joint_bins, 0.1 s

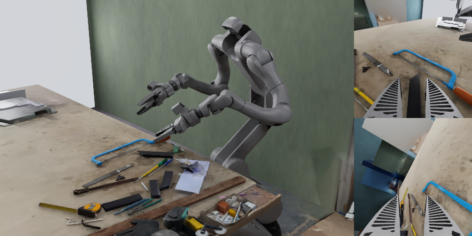R joints -72 -14 -2 -139 86 -29 -34, 533 -56 213, 85 43 -29, -3 -52 -86, 66. L joints 72 35 2 -144 -41 56 11, 489 120 111, 76 -35 -55, -42 -91 0, 62. Camera 974 1751 835, -32 -88 -34, -94 34 0

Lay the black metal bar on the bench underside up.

128 128 128 128 128 128 128 142 129 127 126 126 127 130 128 133
